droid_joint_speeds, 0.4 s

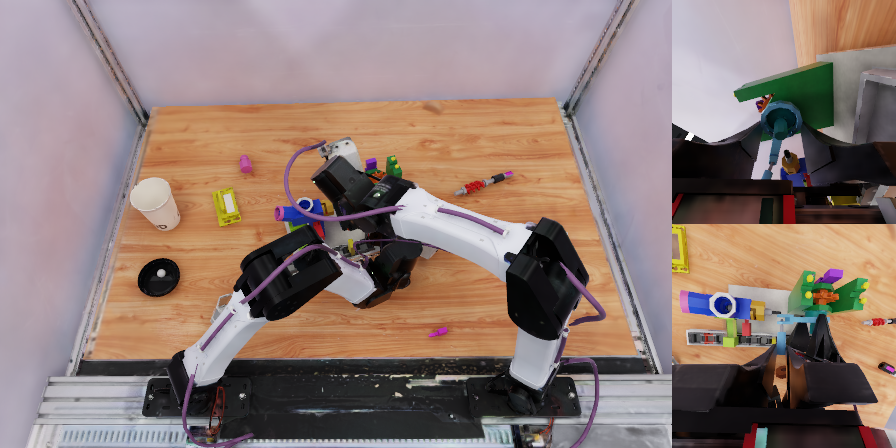R joints 51 104 86 -36 26 21, 327 4 158, 67 15 -73, 33 -94 12, 13. L joints -60 135 71 53 -57 94, 389 -50 93, 99 -4 -12, -10 24 -96, 59. Camera -179 3 955, 51 4 -86, 1 -100 -4

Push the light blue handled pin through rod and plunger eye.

[0.00, 0.00, 0.00, 0.00, 0.00, 0.00, 1.00, 0.01, -0.01, -0.02, 0.01, 0.01, 0.01, 0.79]
